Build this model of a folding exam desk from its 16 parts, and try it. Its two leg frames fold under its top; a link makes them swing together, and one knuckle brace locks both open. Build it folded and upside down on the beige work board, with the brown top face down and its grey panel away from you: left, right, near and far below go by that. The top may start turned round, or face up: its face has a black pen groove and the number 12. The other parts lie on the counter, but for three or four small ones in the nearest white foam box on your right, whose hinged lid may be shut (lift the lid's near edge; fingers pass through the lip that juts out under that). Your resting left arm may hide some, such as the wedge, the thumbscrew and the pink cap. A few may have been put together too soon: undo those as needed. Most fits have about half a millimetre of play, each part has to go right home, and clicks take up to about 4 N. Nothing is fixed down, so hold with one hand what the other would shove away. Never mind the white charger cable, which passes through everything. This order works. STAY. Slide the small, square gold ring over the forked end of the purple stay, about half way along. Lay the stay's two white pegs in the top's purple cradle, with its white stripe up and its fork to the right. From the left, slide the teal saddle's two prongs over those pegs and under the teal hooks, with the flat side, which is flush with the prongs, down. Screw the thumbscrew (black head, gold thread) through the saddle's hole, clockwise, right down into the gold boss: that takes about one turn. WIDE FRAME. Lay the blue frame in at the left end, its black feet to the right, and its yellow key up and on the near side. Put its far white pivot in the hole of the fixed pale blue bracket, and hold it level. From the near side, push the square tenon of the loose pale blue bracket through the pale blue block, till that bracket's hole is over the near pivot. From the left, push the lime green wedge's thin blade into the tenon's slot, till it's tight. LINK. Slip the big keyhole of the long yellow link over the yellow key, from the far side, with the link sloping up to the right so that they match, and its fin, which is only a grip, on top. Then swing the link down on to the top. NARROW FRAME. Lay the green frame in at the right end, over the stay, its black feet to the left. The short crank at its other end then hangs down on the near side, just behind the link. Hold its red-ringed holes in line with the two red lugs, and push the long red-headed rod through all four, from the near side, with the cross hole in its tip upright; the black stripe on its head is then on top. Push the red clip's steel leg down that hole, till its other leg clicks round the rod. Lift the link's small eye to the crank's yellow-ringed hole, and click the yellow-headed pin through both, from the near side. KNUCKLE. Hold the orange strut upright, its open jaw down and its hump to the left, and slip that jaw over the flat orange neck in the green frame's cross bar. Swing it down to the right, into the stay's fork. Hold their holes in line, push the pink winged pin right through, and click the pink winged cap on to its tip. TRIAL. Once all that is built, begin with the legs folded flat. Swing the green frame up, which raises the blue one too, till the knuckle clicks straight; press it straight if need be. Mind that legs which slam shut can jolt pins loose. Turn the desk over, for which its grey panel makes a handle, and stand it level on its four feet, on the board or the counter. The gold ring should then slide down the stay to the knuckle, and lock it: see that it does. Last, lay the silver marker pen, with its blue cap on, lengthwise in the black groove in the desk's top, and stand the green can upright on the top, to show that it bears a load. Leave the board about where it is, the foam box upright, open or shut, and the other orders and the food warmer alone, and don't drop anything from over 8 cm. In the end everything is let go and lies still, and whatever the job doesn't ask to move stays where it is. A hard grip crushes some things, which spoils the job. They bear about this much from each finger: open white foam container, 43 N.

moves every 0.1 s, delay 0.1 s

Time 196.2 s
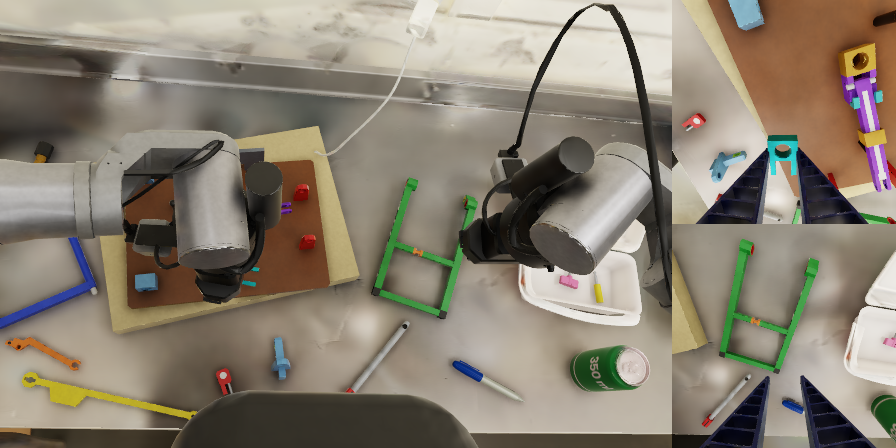C570 R578683303500599517600500504033e618606245 L487697299499600500512500599027e424612280

L474500526500491500490
L485500515500494499490
L485500515500494499490
L481499519500494500490
L477499523500492500490
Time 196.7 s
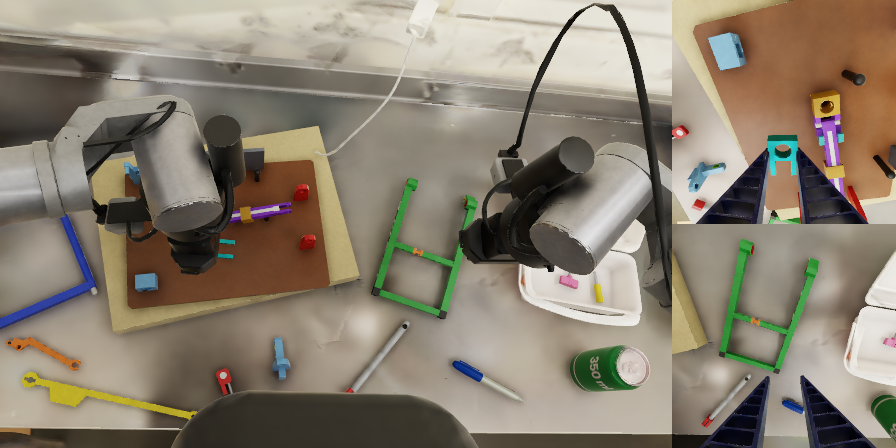C570 R578683303500599517600500504033e618606245 L478697308500600500501500600027e420613278

L484499516500494500490e494506497
L489505512500495500490e496509498
L493509508500495499490
L494510506500496499490
L495508505500497500490
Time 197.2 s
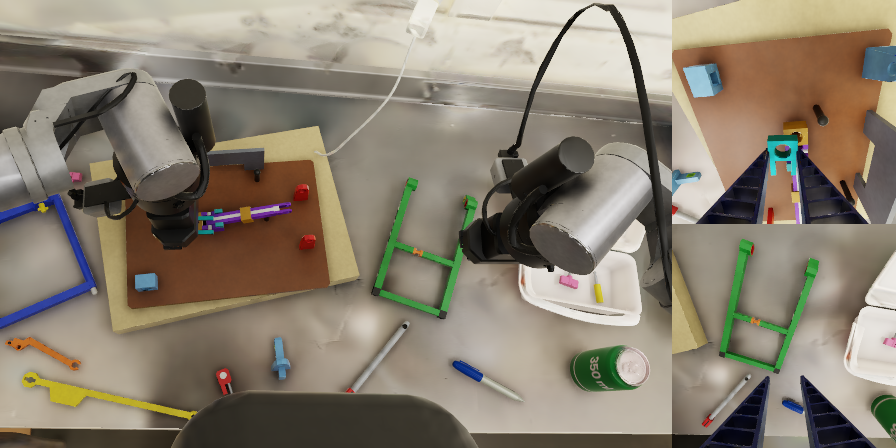C570 R578683303500599517600500504033e618606245 L472699315500600500492500600027e418615277

L495506504500497500490
L497505503
L497505503500498500490
L497505504500498500490
L497506503500498500490
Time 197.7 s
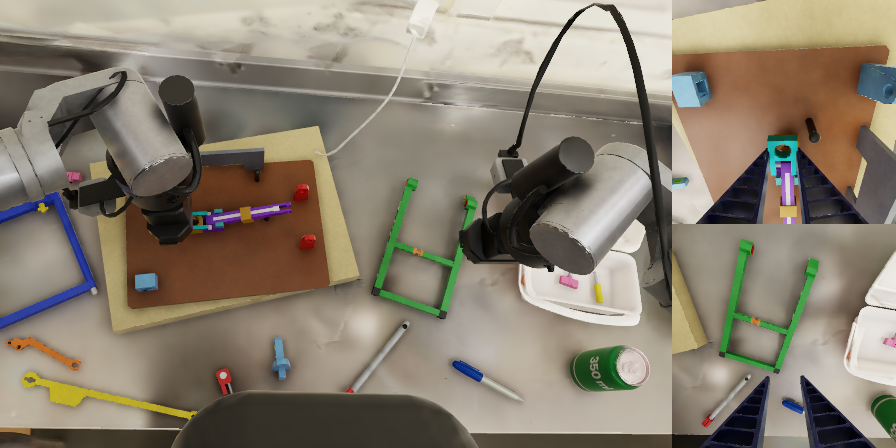C570 R578683303500599517600500504033e618606245 L469702317500600500487500599027e417616277

L499504501
hold
hold
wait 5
L501502500
L502504500500500498490
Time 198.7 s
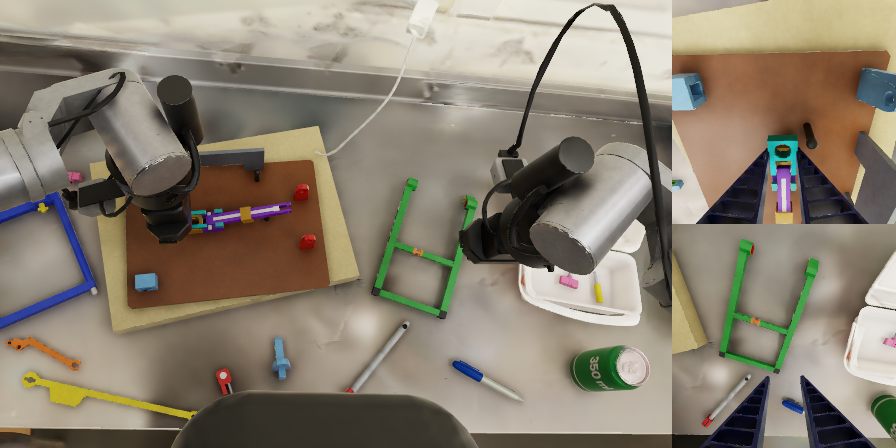C570 R578683303500599517600500504033e618606245 L469703317500600500487500599027e418617277

L504503500
L505501501
L505500501
L502500501
L500500500
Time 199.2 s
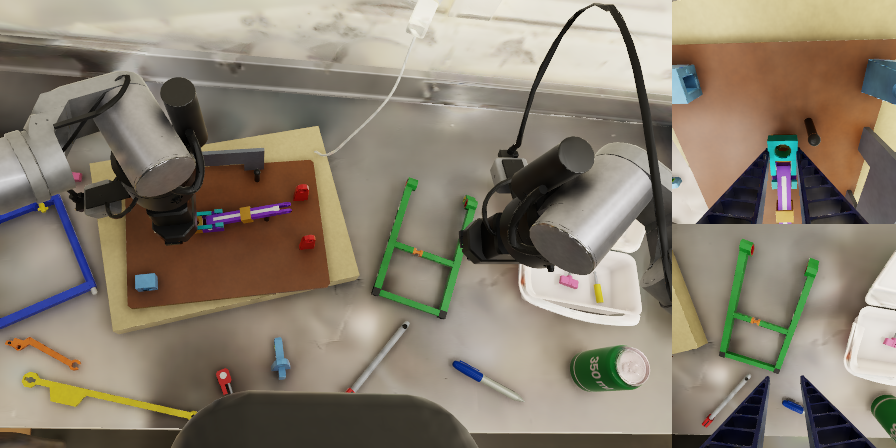C570 R578683303500599517600500504033e618606245 L471704318502600500486500599027e418618277

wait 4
L501499500
L502499501
L504500501
L505500501
L506500501
L506500501
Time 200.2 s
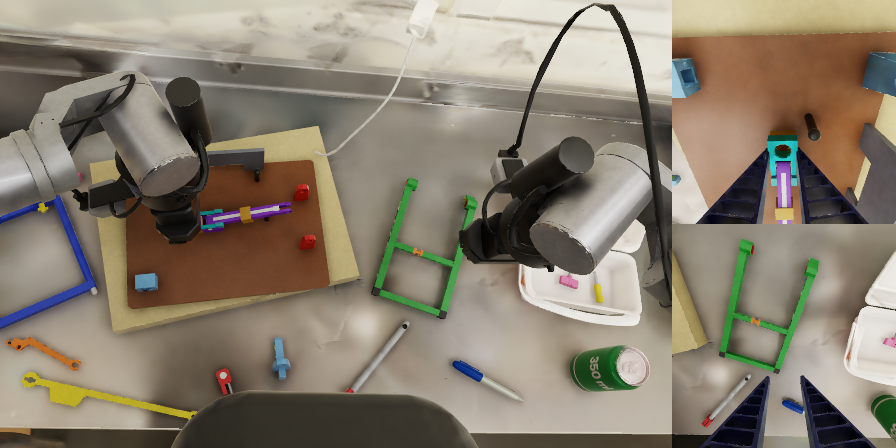C570 R578683303500599517600500504033e618606245 L473704318502600500486500599027e420618278

L504500501
L502500501
hold
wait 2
L503500500
L504500500
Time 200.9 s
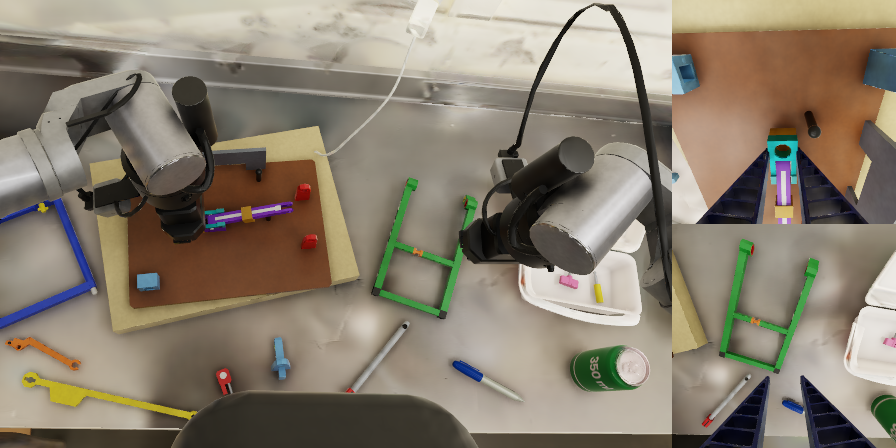C570 R578683303500599517600500504033e618606245 L474704318502600500486500599027e421618278

L503500500
hold
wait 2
L502499500
L504499501
L503499501
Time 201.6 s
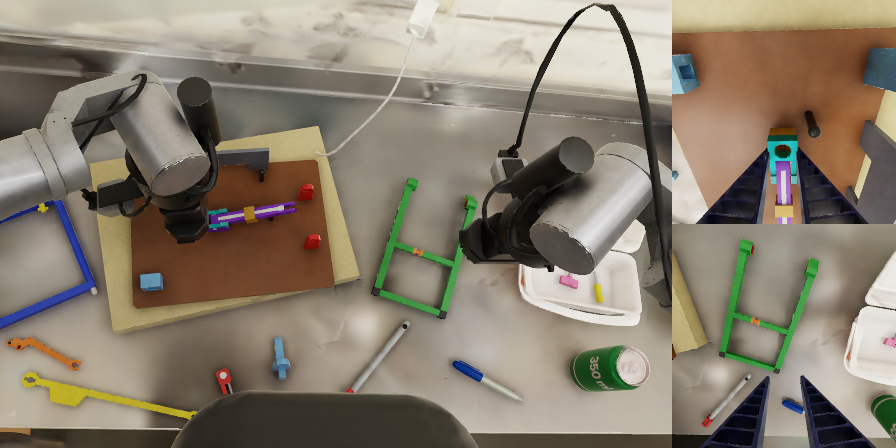C570 R578683303500599517600500504033e618606245 L476704318502600500487500599027e421618279

L500499500
hold
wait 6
L497500500
L493500499
L495501499
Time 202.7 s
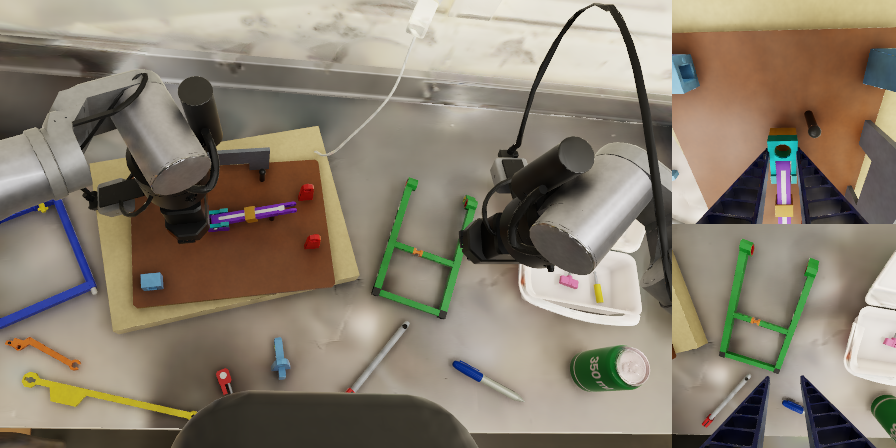C570 R578683303500599517600500504033e618606245 L474704318501600500486500599027e421618278

L496500499
L495500499
L495500499
hold
hold
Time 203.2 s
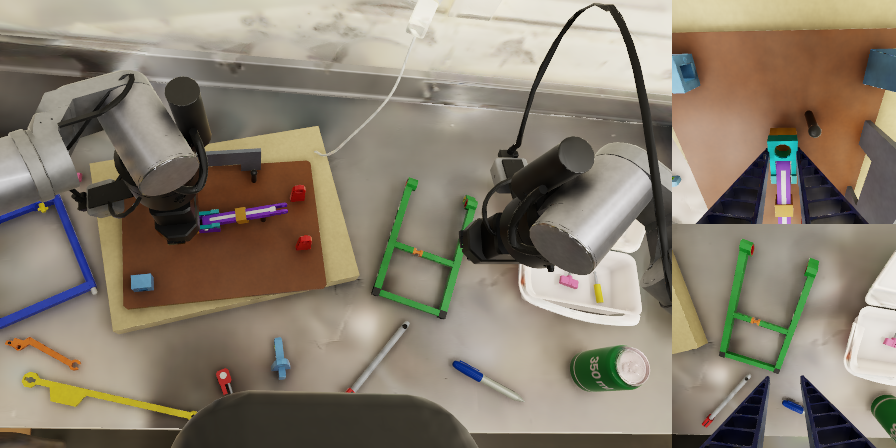C570 R578683303500599517600500504033e618606245 L472704318501600500486500599027e419618278

L504500501
L506499501500500501490
L506499501
L502500501
hold
hold
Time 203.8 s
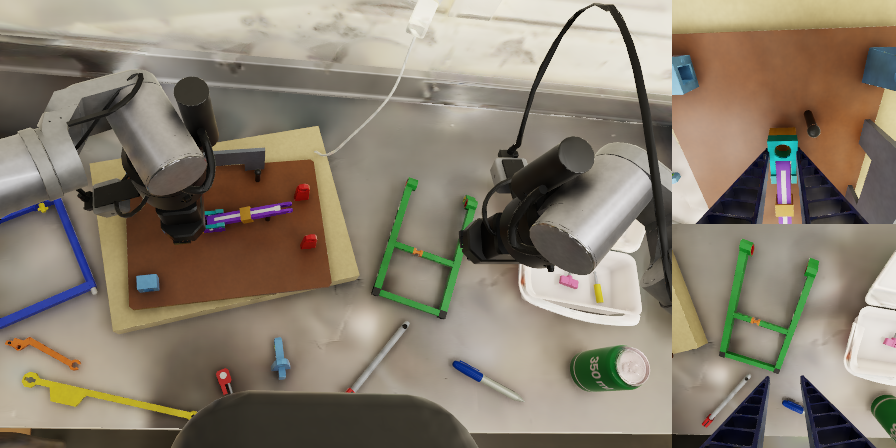C570 R578683303500599517600500504033e618606245 L473704318501600500486500599027e420618278

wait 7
L499500500
L498501500
L498501500
L497501500
L497501500
L497501499
L497501499
L497501499
L497501499
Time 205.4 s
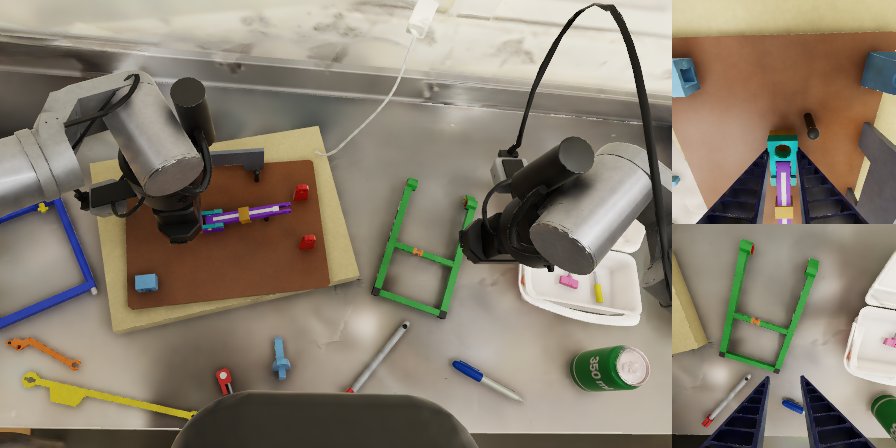C570 R578683303500599517600500504033e618606245 L472704318501600500486500599027e420618278

L498501499
L498502499
L498502499
L498502500
L500500500
hold
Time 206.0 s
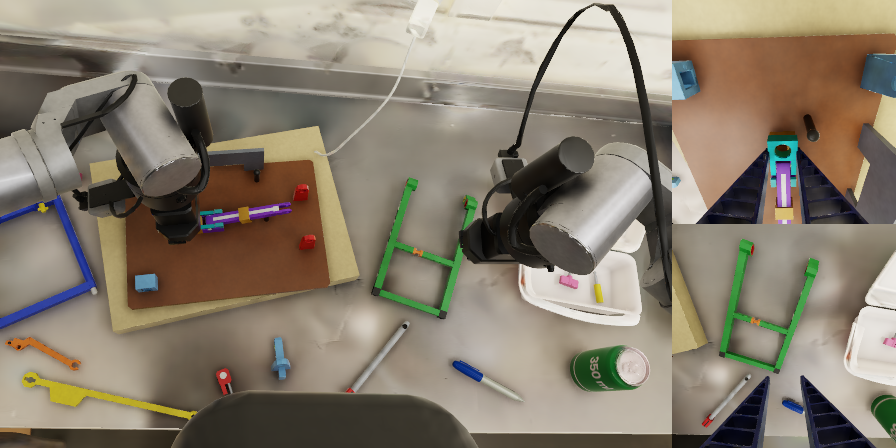C570 R578683303500599517600500504033e618606245 L472704318501600500487500599027e420618278

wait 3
L502500500
L504499500
L504499500
hold
hold
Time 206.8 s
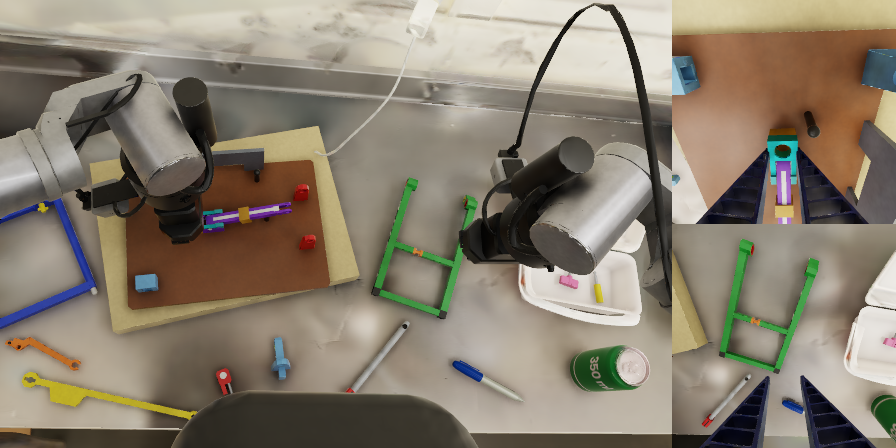C570 R578683303500599517600500504033e618606245 L473704318500600500486500599027e420618278

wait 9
L501500500
hold
hold
hold
hold
hold
hold
hold
L501500500
hold
hold
hold
hold
hold
hold
hold
R490502501499507503489
R479504502497515505489
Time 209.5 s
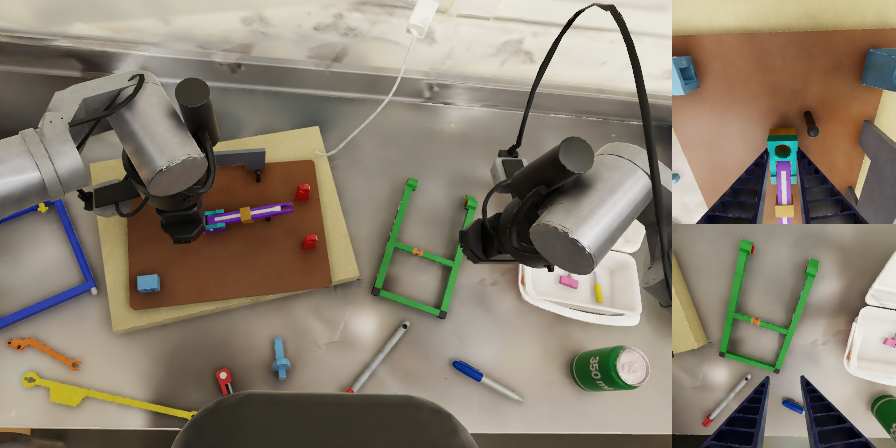C570 R576683303499599517600501500029e617607246 L473704318501600500486500599028e421618278

R474504503496517506493
R474504504497517506500
R475504503497517505500
R475505503496517505500
R475505503496517505500
